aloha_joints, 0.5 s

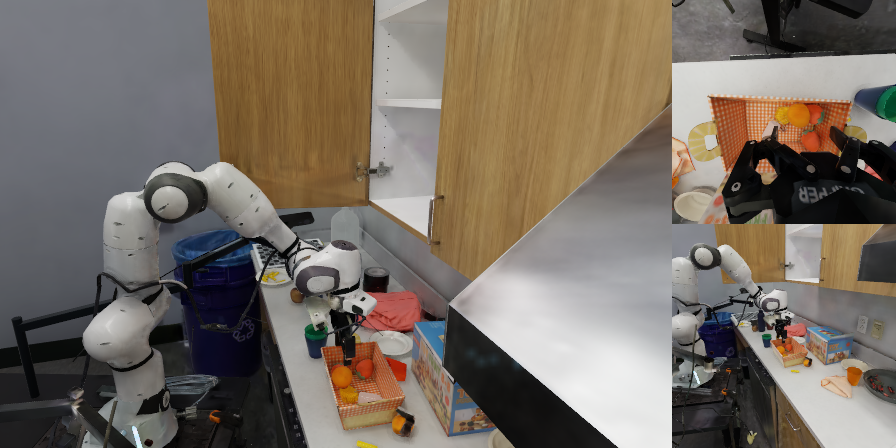R joints -4 8 21 -133 1 142 1, 497 166 133, 0 6 -100, -26 96 6, 88. Camera 487 -865 841, -1 96 -29, 100 1 0
[-0.068, 0.138, 0.368, -2.319, 0.015, 2.474, 0.022, 1.00]

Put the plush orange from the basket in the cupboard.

[-0.115, 0.261, 0.383, -2.354, 0.170, 2.641, -0.135, 1.00]
